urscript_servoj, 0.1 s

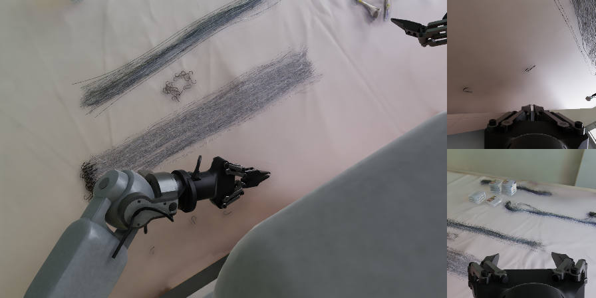R joints 84 -74 -85 117 3 -30 -79, 299 -454 226, 76 29 -58, 37 -93 1, 89. L joints 44 -56 37 -93 -164 22 -44, 190 -121 39, -26 -82 -51, 74 -51 44, 7. Camera 116 17 1091, 15 -9 -98, -52 -85 0
servoj([1.4624, -1.2927, -1.4830, 2.0466, 0.0599, -0.5314, -1.3736]) # right
rq_move(0) # right
servoj([0.7593, -0.9693, 0.6389, -1.6299, -2.8649, 0.3881, -0.7667]) # left
rq_move(234) # left

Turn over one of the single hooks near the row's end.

servoj([1.1244, -1.1940, 0.1208, -1.6448, -2.9038, 0.0527, -1.1966]) # left
rq_move(242) # left
